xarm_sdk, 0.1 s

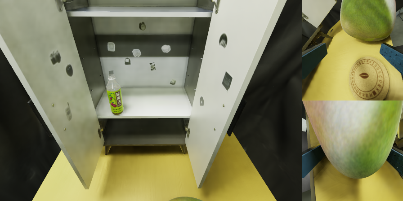R 216 -266 49, 67 68 -30, 67 -36 65, 94. L 222 58 77, 48 -81 -35, -76 -17 -63, 94. Base. Camera 56 -1 812, 81 -2 -58, -2 -100 0
right.set_servo_cartesian([216.2, -265.7, 48.5, 114.7, -44.0, 118.1])
right.set_gripper_position(850)
left.set_servo_cartesian([222.4, 57.9, 77.1, -118.9, -43.8, -128.6])
left.set_gripper_position(850)
base.move(0.0, 0.0, 0.0)

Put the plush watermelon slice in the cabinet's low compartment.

right.set_gripper_position(848)
left.set_servo_cartesian([210.1, 48.7, 71.8, -119.0, -44.0, -129.1])
